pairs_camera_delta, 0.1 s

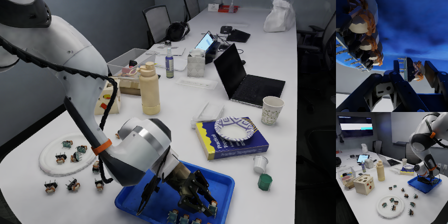R 124 281 658, 71 70 1, 43 -45 78, 41. Camera 641, -4 -83 -56

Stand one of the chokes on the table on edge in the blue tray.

position x=+0 y=+6 z=+7 rotation rx=+0.4 ry=+0.2 rz=+0.2 grip=-41
